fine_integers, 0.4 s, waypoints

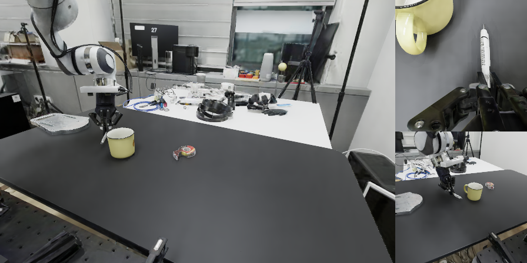R 552 227 36, -40 -25 -88, -50 86 -2, 10. Camera -10 -402 405, 84 34 -42, 38 -92 3
55174,22735,3610,6861,-25689,1995,1016

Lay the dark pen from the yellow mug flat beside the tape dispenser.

55447,23579,1714,6868,-25766,1775,0
